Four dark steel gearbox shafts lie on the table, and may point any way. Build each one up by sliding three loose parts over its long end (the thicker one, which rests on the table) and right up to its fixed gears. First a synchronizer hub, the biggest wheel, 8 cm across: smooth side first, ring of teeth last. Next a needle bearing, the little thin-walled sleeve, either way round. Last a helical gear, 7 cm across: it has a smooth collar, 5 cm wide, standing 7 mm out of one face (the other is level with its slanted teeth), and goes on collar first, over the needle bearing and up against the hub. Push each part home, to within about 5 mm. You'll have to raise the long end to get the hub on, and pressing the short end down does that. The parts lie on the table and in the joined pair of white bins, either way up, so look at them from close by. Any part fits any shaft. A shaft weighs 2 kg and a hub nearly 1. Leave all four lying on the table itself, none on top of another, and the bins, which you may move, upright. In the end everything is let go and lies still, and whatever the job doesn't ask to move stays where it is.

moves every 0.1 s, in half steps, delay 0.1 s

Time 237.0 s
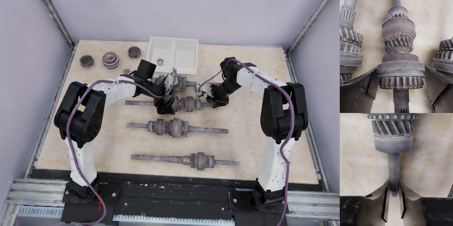C562 R550705370453588498490497599017 L508693365581558502512487401084

R500512493495506496490 L528504513504502495490
R502512492495506496490 L517500510504502495490
R502512492495506496490 L507498510
R500512493495506496490 L504498509
R500512493495506496490 L504498509
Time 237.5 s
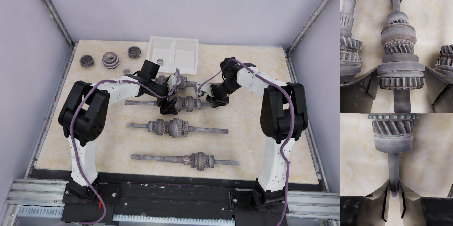C562 R550705370453588498490497599017 L511694365582558501510487401084

R502512492495506496490 L504498509
R500512493495506496490 L504498509
R500512493495506496490 L504498509
R500512493495506496490 L504498509
R501512494495506496490 L504498507
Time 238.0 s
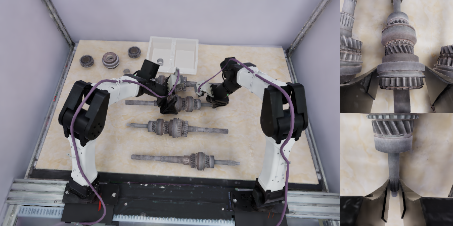C562 R550705370453588498491498600017 L511694365582557500510486402084

R501512494495506496490 L504498507
R501512494495504496490 L504498507
R501512494495504496490 L504498507
R501512494495504496490 L503498505
R501512494495504496490 L503498505
R501512494495504496490 L503498505
R501512494495504496490 L503498505
R501512494495504496490 L503498505
R501512494495504496490 L503498505
R501512494495504496490 L503498505
R501512494495504496490 L503498505
R501512494495504496490 L501500502503500501490
R499512496495504496490 L499504498498500501490
R501512494495504496490 L499504498498500501514
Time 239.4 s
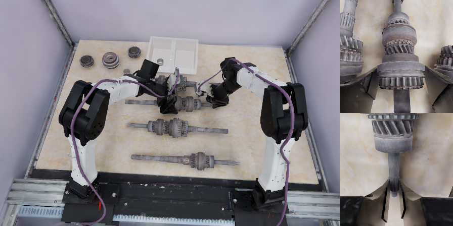C562 R550705370453588498491498600017 L511694366583556501510486401084

R501512494495504496490 L499504498498500501507
R499512496497504495490 L499504498500500500507
R499512496497504495490 L483522490492494510500
R501512494497504495490 L467540484485490517500
R501512494495504496490 L466544482485490520500
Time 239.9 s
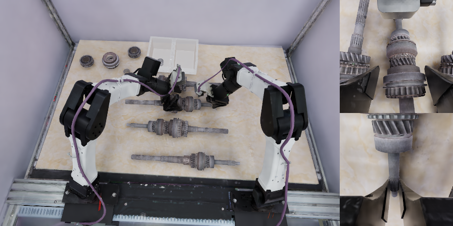C562 R550705370453588498491498600017 L515689368587549500505492400090

R501512494495504496490 L466542482485490520500
R501508497497502495490 L469524482485490520500
R501504497498502494490 L474502486483490518500
R500498500500500493490 L484462491487490516500
R500496500500500493490 L494424499491488516500
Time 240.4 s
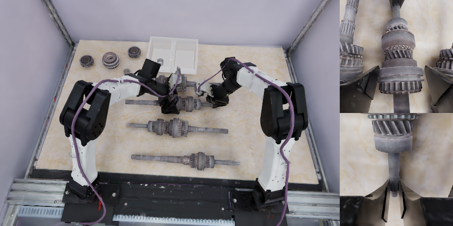C562 R550705370453588498491498600017 L512693365582557499509485402091

R500492500499500488490 L477408520497486514500
R499492498500500486490 L458402534502484513500
R499492498500502486490 L448414538505486511500
R499494498500502486490 L432436546503484512500
R498494497500504486490 L422454555506482513500
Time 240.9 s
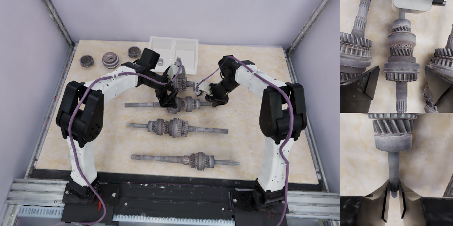C562 R550703370457590497490498599017 L507683370577563504519483403091

R495494496500504486490 L418462558506484513500
R498496497500504486490 L421468561509484513500
R498498497499504488490 L422474563509486513500
R498498497499504491490 L423484562507486514500
R496496498500504493490 L422494563503486515462
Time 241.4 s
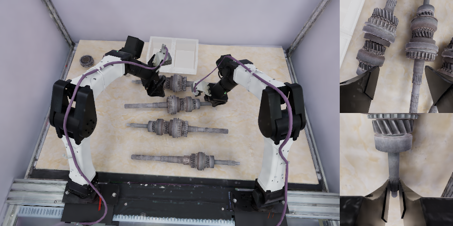C562 R550703370460592498489498599017 L492678381572568515531487406091

R496496498500504493490 L419504562501486516462
R496496498500504493490 L421506561501486516472
R496496498500504493490 L418506558501486516500
R496496498500504493490 L419506559503486515500
R496498498500504493490 L419504559503486515500
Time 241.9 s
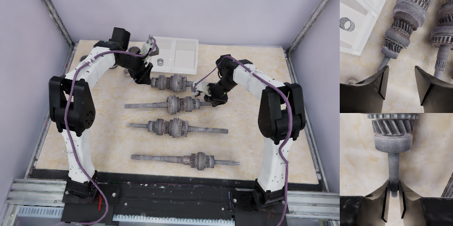C562 R550703370461592498489498599017 L479680391566572521541489410053

R496496498501504494490 L418510561503486515500
R496496498499504496490 L418514561503486515500
R498496497498504494490 L419516559503486515500
R497496495498504494490 L424516563505486514500
R498496497499504496490 L429514567509486513500
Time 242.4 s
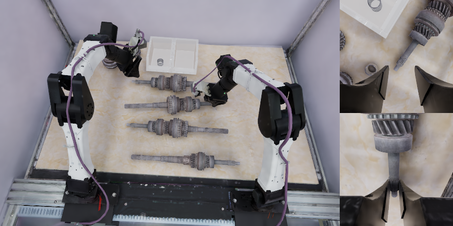C562 R550703370461592498489498599017 L464683402558576528551493415053

R496496498499504496490 L437510567511488512500
R496496498501504494490 L444508560511488509500
R496496498499504496490 L457514546508492509500
R496496498499504496490 L467520530504494507500
R497496495498504494490 L477524523503496505500
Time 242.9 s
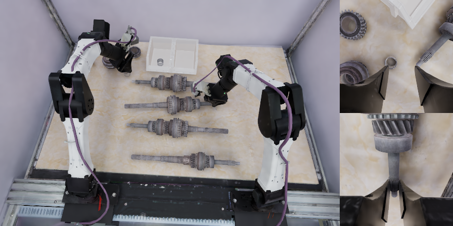C562 R550703370461592498489498599017 L454687411552578535558497419053

R498496497499504496490 L481520522503498505500
R498496497499504496490 L482516524506498506500
R496496498499504496490 L482514524506498506500
R498496497499504496490 L482510524506498506500
R497496495498504494490 L484510523505498504500
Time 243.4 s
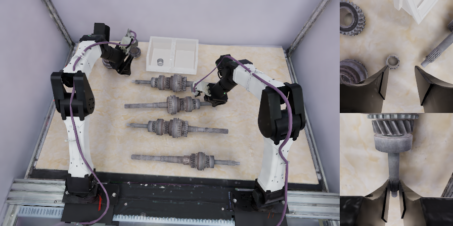C562 R550703370461592498489498599017 L453692412550580533560496420053

R498496497499504496490 L483512521505498504500
R498496497499504496490 L484506523507498503500
R496496498499504496490 L486498522508498504500
R497496495499504496490 L487494521508500504500
R498496497499504496490 L491494518507500503500
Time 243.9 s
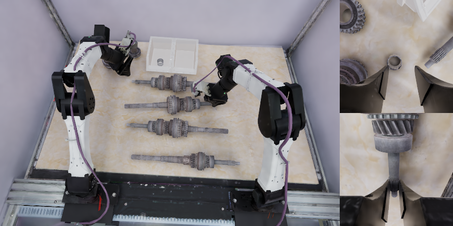C562 R550703370461592498489498599017 L451695412549580533560496420053

R498496497498504494490 L492494517507500503500
R497496495498504494490 L491492518507500503500
R498496497499504496490 L491492516507500503500
R496496498499504496490 L493492512
R496496498501504494490 L496498505
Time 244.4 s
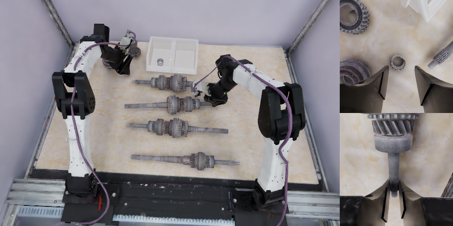C562 R550703370461592498489498599017 L450694414549580535561498420053

R496496498499504496490
R496496498499504496490
R497498495498504494490
R497496495499504496490
R497496495499504496490
R497496495499504496490 L500506500
R497498495498504494490 L500514500
R497498495498504494490 L501520502
R498496497499504496490 L502528499
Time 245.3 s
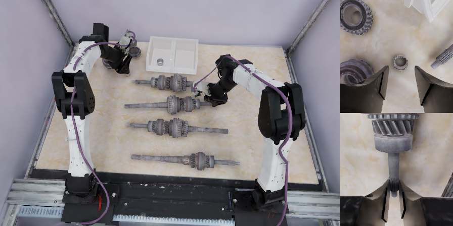C562 R550703370461592498489498599017 L450694415548580537560500420053

R498496497499504496490 L504536495
R496496498499504496490 L504542492
R497496495498504494490 L504540488493500500500
R497498495498504494490 L503544486492500498500
R498496497499504496490 L503546486490500500500
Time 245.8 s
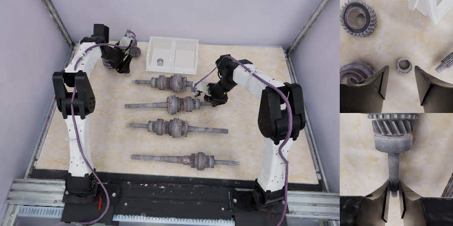C562 R550703370461592498489498599017 L450696417548579539560502420053

R496496498499504496490 L504544485490500500500
R496496498499504496490 L506544484492500498500
R498496497499504496490 L505542487493498500500
R498496497499504496490 L504536488494498499500
R498496497499504496490 L504530488494498499500
